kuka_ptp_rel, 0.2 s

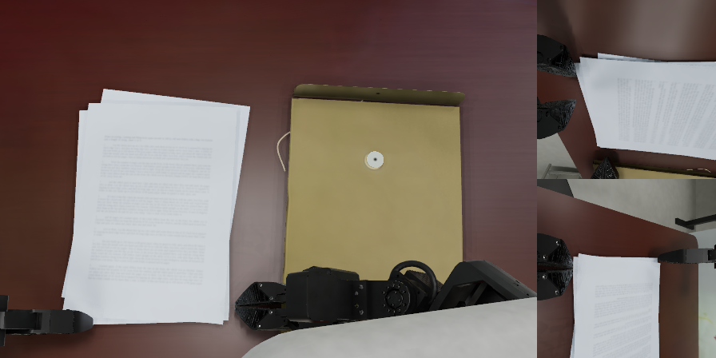R joints -9 -34 62 -120 4 35 38, 188 101 28, -6 74 -67, 100 9 0, 0. L joints 54 55 29 -113 90 66 -9, 142 306 35, 8 -61 -79, 10 -78 62, 28. Camera 145 63 875, 24 3 -97, 12 -99 0

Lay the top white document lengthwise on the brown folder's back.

R: PTP_REL {A1 -0.15, A2 0.12, A3 0.06, A4 0.17, A5 -0.01, A6 -0.03, A7 0.11}
L: PTP_REL {A1 0.05, A2 0.02, A3 0.07, A4 -0.02, A5 0.04, A6 0.05, A7 -0.03}
L: GRIP(29.6)
